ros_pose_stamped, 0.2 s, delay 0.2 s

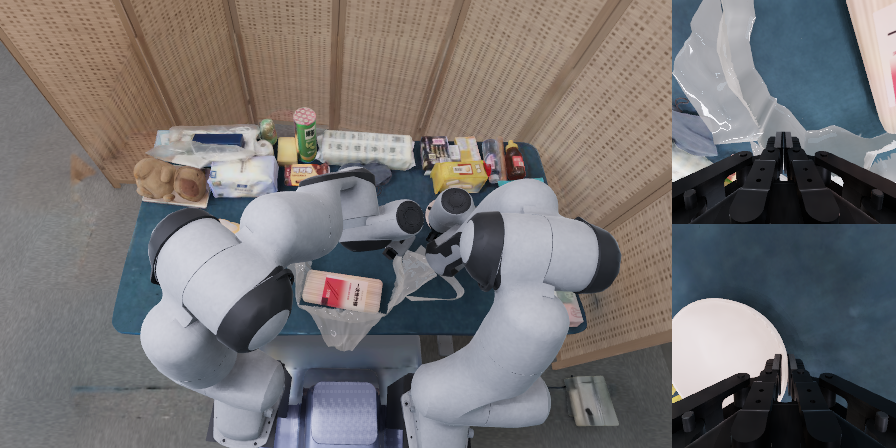R 502 -255 43, 25 -10 -96, -85 45 -27, 6. L 418 -11 155, 32 26 -91, -84 53 -15, 1. Camera -83 35 1160, 46 2 -89, 9 -100 2
right_pose: {position: {x: 0.5024, y: -0.2548, z: 0.0432}, orientation: {x: -0.511, y: 0.849, z: -0.110, w: 0.083}}
right_gripper: {position: 0.0057}
left_pose: {position: {x: 0.4180, y: -0.0106, z: 0.1548}, orientation: {x: -0.486, y: 0.848, z: 0.034, w: 0.211}}
left_gripper: {position: 0.0012}

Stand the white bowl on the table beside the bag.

right_pose: {position: {x: 0.5020, y: -0.2539, z: 0.0398}, orientation: {x: -0.511, y: 0.850, z: -0.103, w: 0.080}}
right_gripper: {position: 0.0346}
left_pose: {position: {x: 0.4219, y: -0.0067, z: 0.1435}, orientation: {x: -0.486, y: 0.847, z: 0.034, w: 0.212}}
left_gripper: {position: 0.0000}
